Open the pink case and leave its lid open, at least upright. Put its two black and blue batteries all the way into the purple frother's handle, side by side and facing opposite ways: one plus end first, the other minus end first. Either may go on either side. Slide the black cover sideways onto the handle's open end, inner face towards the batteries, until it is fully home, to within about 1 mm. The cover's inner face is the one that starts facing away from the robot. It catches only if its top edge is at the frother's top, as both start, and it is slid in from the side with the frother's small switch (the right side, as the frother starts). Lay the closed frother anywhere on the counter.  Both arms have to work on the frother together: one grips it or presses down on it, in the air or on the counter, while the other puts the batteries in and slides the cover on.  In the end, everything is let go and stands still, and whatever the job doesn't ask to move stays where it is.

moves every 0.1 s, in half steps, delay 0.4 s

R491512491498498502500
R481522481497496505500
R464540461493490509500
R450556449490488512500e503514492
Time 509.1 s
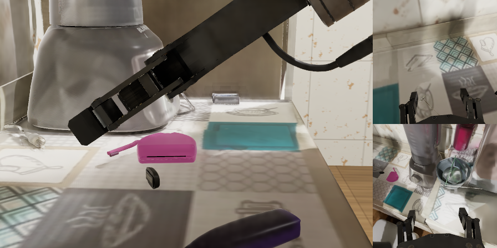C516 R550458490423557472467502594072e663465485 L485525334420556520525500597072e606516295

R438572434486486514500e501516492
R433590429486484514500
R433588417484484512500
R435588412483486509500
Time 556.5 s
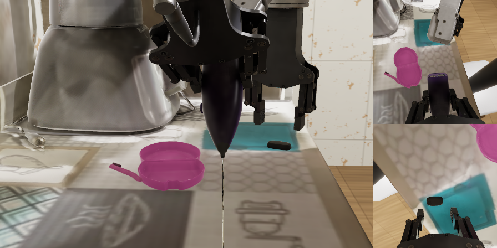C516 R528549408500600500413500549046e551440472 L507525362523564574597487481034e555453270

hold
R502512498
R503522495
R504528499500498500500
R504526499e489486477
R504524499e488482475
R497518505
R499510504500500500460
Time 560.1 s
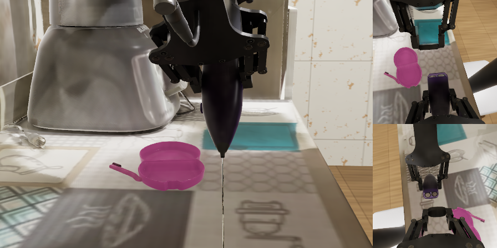C516 R505512374494567426403514520030e558439481 L507525362523564574597487481034e555453270

R497496496
R497496496
R499496496
R500496498
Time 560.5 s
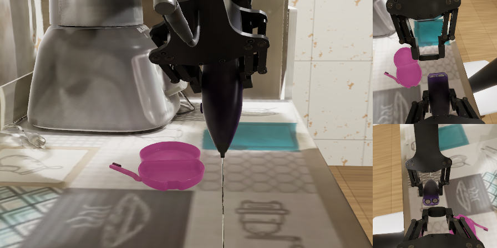C516 R505514372495565424403515519030e556441479 L507525362523564574597487481034e555453270

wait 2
R499506492
R498512484
R497518482
R497518482
R498516484
R498512488
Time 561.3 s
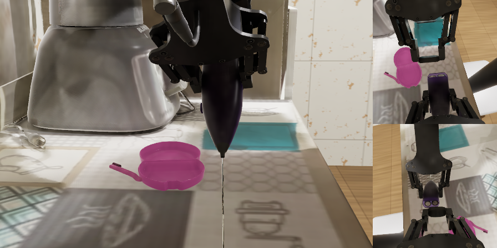C516 R504515370495565424403515518030e556442478 L507525362523564574597487481034e555453270

R497508494
R500504498
R502506502
R505508505
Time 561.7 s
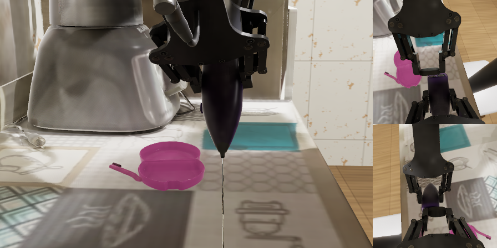C516 R504518367495565424403514518030e554443476 L507525362523564574597487481034e555453270

R508506503
R508504501
R512502498
R516500498
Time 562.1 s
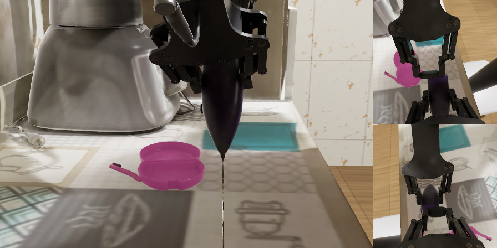C516 R504518367495565424403514518030e554444476 L507525362523564573597487481034e555453270

R518498497e508510511
R518498497e508510511
R516498498
R512498500
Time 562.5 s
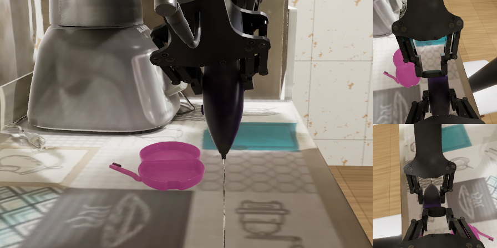C516 R506518367495565424403514519030e554444476 L507525362523564573597487481034e555453270

R505496503
R503496506
R503496504
R505498503 L499502496
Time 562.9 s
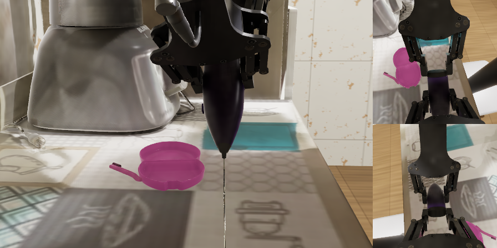C516 R507518367494565424403514519030e555445478 L507525362523564574597487481034e555453271

R504498501 L499502496
R504500501 L499504496
L499504496
L499502496
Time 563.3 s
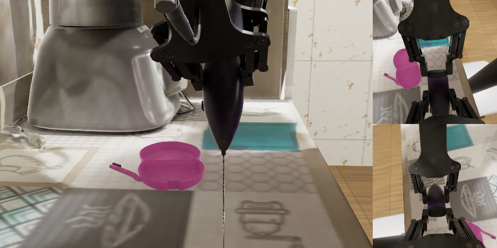C516 R507517367495565424403514519030e555445478 L508524362523563574597487480034e555453271

L499502496
L497502496
L497504496
L497502496
L497502496
L497504496
L497504496
R500500500500500500515 L497502496
R500502498500502500515 L497502496
R502490512500502500513 L497502496
R499480524 L505498503
R495464549 L505506495494500501490
R498456569 L504514487486500504490
R495454594 L502528471475500508490
R499454605e567498561 L502536459467498511490
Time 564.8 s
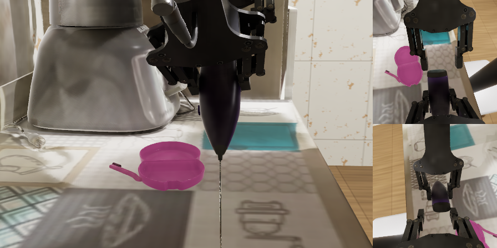C516 R509515369495565424403515519044e558443481 L507525361522564573597487481034e555453270

R496460600e564508553 L503546449462498514490
R496462583 L504552443456498515490
R497474561 L506552445455498513490
R494480543 L506550447455500513490
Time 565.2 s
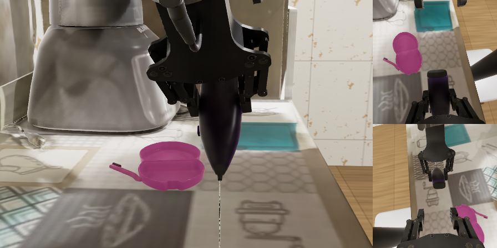C516 R510506387496565425403515518044e567440490 L506532355517577561598490485034e555451270

R495494521 L506544461465500511490
R493500509 L506536473475500508490
R494502503 L506534485484502504490
R494502503 L506534497492502501490
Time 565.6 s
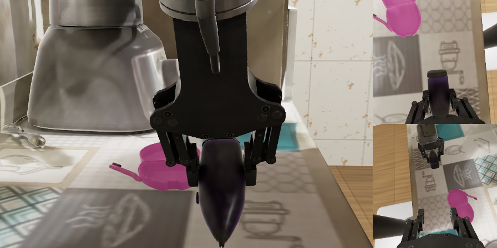C516 R511500400495565424403515519044e576440497 L506543341506595531600497491034e555448270

R494502503 L508534501
R494502503 L506534501496500501490
R494502503 L504520501
R496500503 L506508501
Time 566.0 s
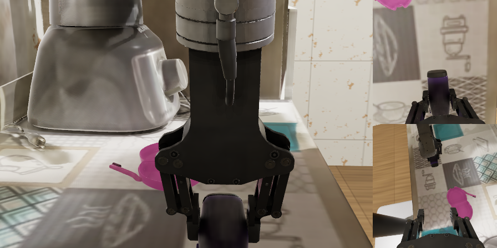C516 R511500400495565424403515519044e577440497 L506550337502598519600500491034e553448272

L502502502
L502502502
L504502501
L504502501
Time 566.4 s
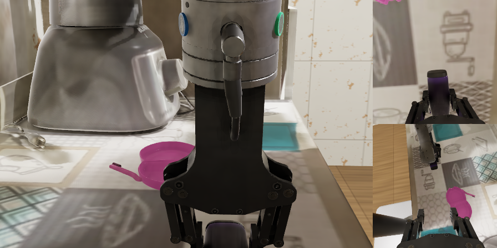C516 R510500401495565424403514519044e577440497 L506554337501598517600501491034e552450273

L502502502
L502502502
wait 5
L502502502500500498514
L502502502500500498513
L502500500500500500511
hold
hold
hold
hold
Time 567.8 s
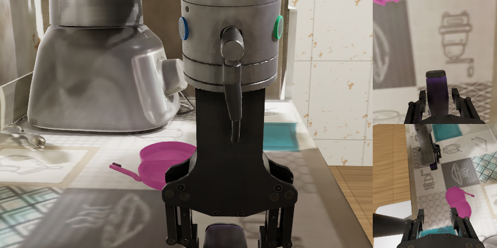C516 R510500401494565424403514520044e577440497 L506555337502599517600500491046e551450274

L500486500500500500505
L500472500500500500505
L499450494500500500509
L496434488500500500507
L493430479
L492434473
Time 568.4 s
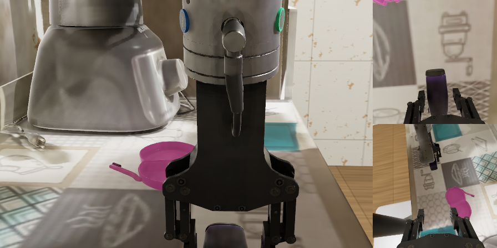C516 R510500401494565424403514520044e577440497 L507552337502599517600500491051e553448273

L495450477
L496464484
L499482494
L498494498
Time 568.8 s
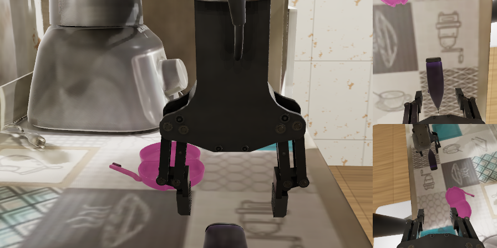C516 R510500401494565424403514520044e577440497 L506539333502599517600499491057e556444270

hold
hold
hold
hold
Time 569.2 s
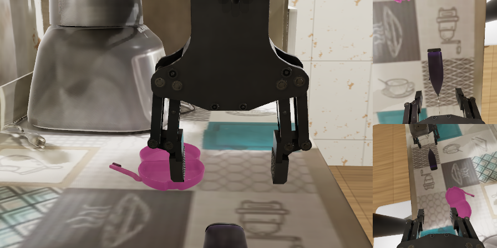C516 R510500401494565424403514520044e577440497 L506535331502599517600500491057e558441268

hold
hold
hold
hold
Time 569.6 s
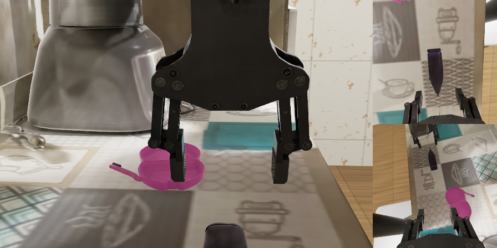C516 R510500401494565424403514520044e577440497 L506535331502599517600500491057e558441268

hold
hold
hold
hold
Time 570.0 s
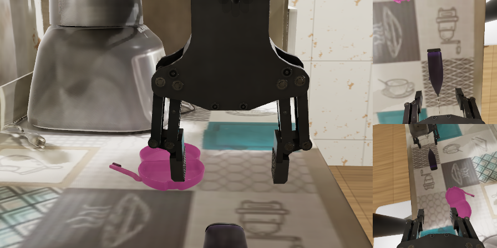C516 R510500401494565424403514520044e577440497 L506534331502599517600500491057e558441268

done
